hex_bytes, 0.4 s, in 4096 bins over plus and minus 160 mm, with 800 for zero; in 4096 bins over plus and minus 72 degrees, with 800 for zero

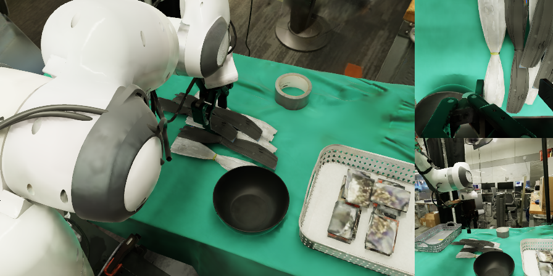R 18 804 599, 6 99 -10, 48 5 87, 64. Camera 961, 0 83 56, 100 0 0

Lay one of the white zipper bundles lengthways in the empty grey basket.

8127D99D57DF81F8066DF
